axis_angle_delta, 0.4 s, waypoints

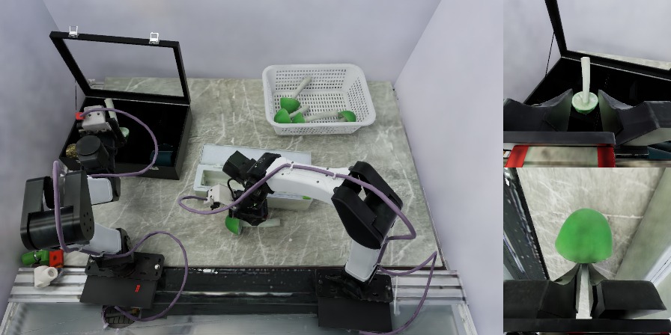R 142 -26 53, -19 25 -95, 98 12 -17, 9. L 360 418 155, 95 31 -4, 31 -95 0, 44. Camera -191 -28 939, 50 2 -87, 8 -100 2

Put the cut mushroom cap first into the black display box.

right position: 0.2 0.2 -1.4; rotation: -0.92 0.38 0.01 0.8; gripper: 0.4
left position: -0.2 -0.1 0.7; rotation: 0.29 -0.96 0.01 1.0; gripper: 4.4
